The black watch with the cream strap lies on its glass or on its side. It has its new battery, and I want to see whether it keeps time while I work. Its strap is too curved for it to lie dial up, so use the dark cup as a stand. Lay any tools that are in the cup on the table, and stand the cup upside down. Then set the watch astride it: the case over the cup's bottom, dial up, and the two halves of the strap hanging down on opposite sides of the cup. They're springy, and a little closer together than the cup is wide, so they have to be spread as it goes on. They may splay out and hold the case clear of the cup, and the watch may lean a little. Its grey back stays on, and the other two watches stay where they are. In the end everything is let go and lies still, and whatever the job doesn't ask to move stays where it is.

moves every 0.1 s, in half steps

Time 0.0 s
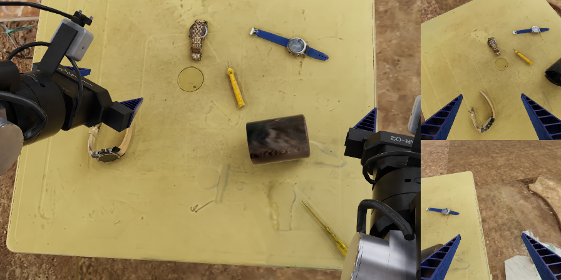C572 R538674302520559578597501474104e501638189 L428675323530582549585501447104e381639238

R492504499495506509500
R483508500490512516500
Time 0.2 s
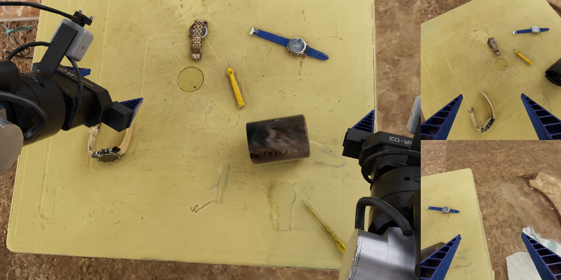C572 R537675302520563575596504471104e500638191 L428675323530582549585501447104e381639238

R468508506484520528500e510502542
R456514503478526539500e519502558
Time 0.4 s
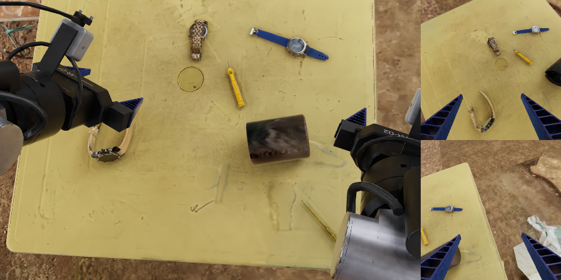C572 R533677302518570569591514461104e500639196 L428675323530582549585501447104e381639238

R449516505474530544500
R444520503470534549500
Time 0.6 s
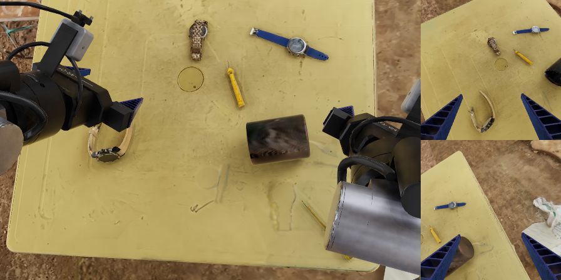C572 R527679301513580558583524449104e500639204 L428675323530582549585501447104e381639238

R447518504472532547500e515490578
R449518505473532546500e528486565
